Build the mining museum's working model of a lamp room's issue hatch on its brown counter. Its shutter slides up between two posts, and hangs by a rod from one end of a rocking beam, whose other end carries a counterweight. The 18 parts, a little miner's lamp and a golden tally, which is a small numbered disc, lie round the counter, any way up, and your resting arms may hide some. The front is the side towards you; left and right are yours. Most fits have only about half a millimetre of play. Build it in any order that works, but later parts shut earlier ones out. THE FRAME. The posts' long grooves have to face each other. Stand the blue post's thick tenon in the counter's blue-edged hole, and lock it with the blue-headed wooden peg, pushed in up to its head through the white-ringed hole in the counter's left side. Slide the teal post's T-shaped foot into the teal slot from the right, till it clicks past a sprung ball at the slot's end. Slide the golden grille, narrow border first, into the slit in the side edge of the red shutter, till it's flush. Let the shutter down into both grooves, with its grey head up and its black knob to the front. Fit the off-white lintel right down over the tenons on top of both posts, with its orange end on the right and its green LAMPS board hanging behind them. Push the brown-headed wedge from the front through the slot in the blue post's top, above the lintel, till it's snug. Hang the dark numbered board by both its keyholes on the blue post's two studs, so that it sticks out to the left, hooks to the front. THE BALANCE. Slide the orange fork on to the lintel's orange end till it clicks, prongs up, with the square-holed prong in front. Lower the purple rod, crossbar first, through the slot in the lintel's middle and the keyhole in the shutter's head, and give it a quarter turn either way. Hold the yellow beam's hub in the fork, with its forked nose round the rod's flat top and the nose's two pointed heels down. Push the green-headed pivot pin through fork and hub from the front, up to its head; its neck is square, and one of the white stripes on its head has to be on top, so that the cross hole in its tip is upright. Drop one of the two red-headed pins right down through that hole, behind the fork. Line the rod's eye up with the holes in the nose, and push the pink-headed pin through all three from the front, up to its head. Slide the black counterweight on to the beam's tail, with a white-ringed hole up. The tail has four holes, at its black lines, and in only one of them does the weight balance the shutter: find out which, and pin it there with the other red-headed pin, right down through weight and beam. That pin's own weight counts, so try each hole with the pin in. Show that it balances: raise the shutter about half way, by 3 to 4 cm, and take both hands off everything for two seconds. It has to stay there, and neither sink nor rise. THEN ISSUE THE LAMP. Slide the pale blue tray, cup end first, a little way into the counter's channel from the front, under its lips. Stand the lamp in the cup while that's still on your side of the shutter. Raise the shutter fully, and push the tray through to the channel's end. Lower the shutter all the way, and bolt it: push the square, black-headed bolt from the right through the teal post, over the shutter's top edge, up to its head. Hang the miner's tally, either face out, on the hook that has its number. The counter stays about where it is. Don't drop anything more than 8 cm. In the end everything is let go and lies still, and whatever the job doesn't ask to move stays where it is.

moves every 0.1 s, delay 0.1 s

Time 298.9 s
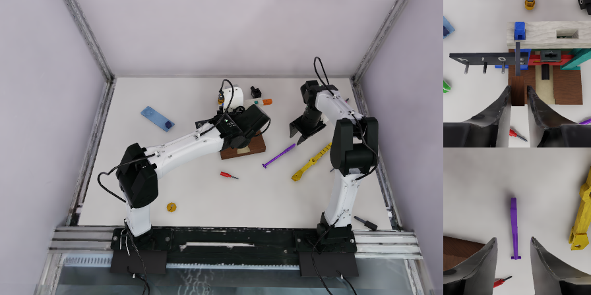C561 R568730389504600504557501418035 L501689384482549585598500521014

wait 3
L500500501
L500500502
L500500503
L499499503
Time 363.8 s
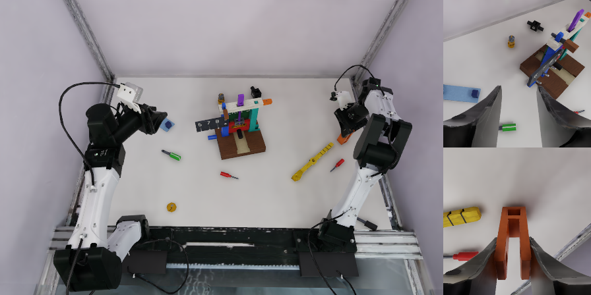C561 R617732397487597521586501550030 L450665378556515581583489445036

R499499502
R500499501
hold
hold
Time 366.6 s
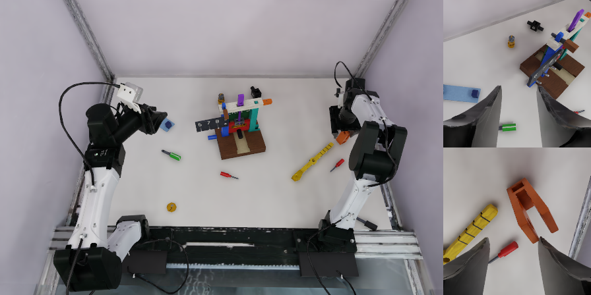C561 R611727392522594526598480490052 L450665378556515581583489445036

R501486506522528488500
R501486507523528488500
R502485508524527489500
R502484509525527489500
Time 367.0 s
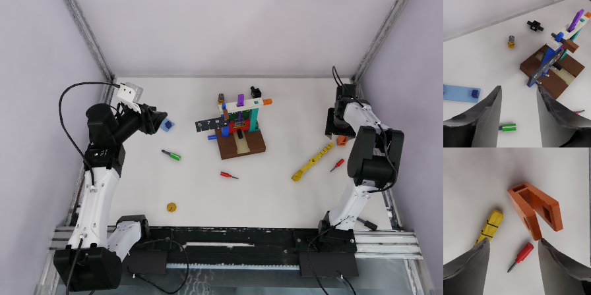C561 R609729391533589531592476469052 L450665378556515581583489445036

R504483509526526489500
R506482509527526489500
R508480509528525489500
R509478510529524490500
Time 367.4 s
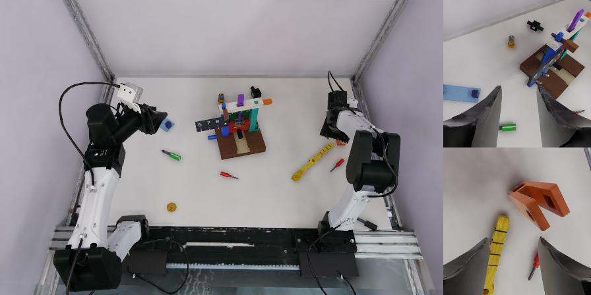C561 R607730391546581536582478447052 L450665378556515581583489445036

R511476512530523489500
R513474514531522489500
R515473515530520489500
R517472514527518490500
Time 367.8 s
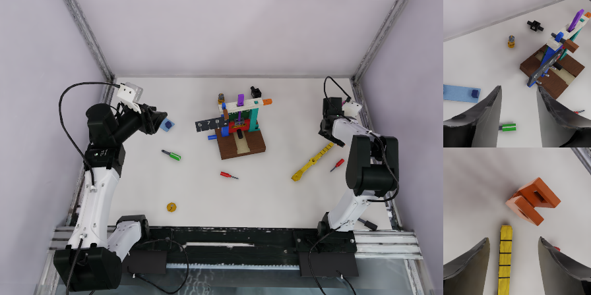C561 R608730392557571542570485430052 L450665378556515581583489445036

R517471513525516490500
R515472511521513491500
R514476506518512492500
R513479503516511492500
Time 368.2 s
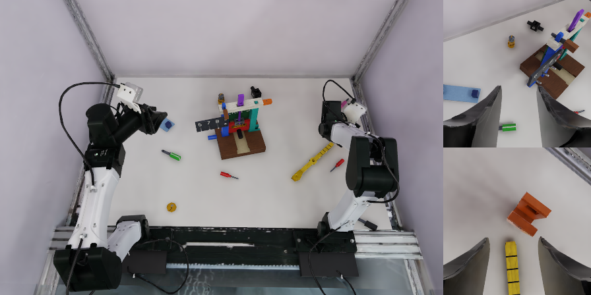C561 R611729395565561545561494421052 L450665378556515581583489445036

R512481500514511493500
R510481500512509493500
R508479502510507494500
R507479502509506494500
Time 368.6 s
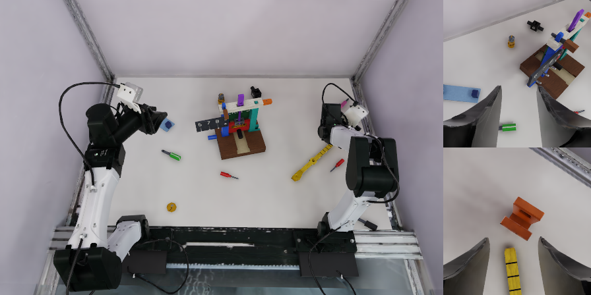C561 R613729394569556546557497418052 L450665378556515581583489445036

R506480502508505495500
R505481501507505495500
R504483500506504496500
R503489500503503497500
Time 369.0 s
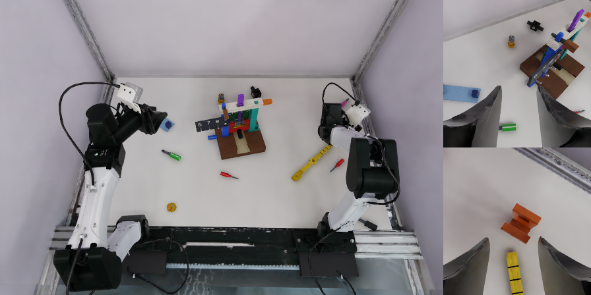C561 R614726395571552546554500416052 L450665378556515581583489445036

R503496499501502498500
R502501498
R500502499
R500503499
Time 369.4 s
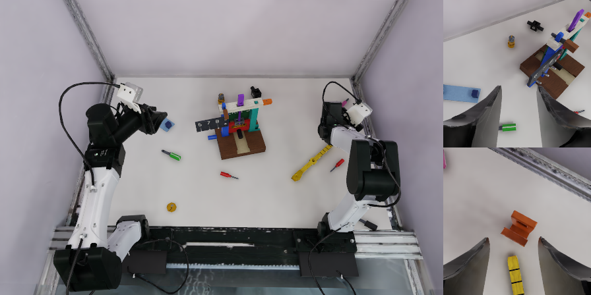C561 R615723395574549546552501415052 L450665378556515581583489445036

R499503500
R499503500
R499503500
R499503500
R499503500
R499503500
R499503500
R499503500
R499503500
R499503500
R499503500
R499503500
R499502500
R499502500
hold
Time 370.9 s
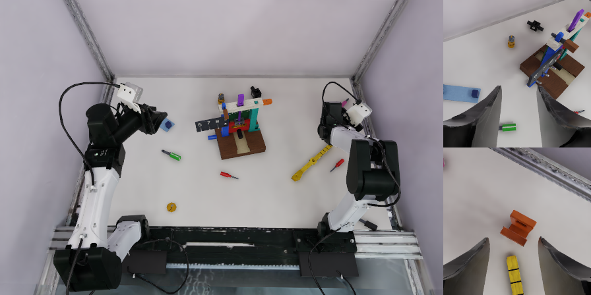C561 R615724395574549546552501415052 L450665378556515581583489445036

hold
hold
R499497502499507503500
R497494503498515505500
R497490503499522506500
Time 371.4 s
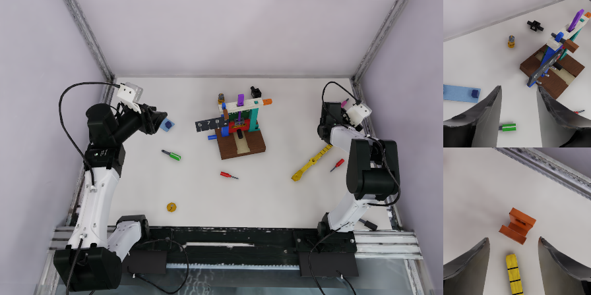C561 R614724395574551544551500414052 L450665378556515581583489445036

R499486498499526504500
R502493487498529500500
R504498481497531497500
R505504480497528493500
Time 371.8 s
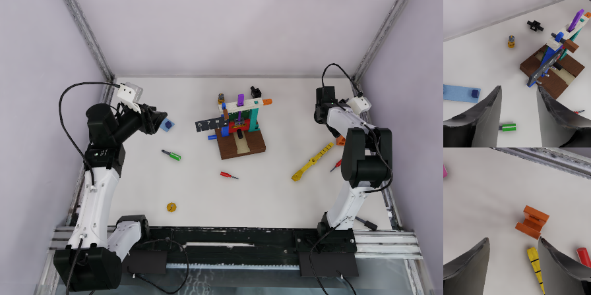C561 R612721400577557529532505405052 L450665378556515581583489445036

R507504480498524491500
R508502481499521489500
R509496485501516489500
R509491490501511491500
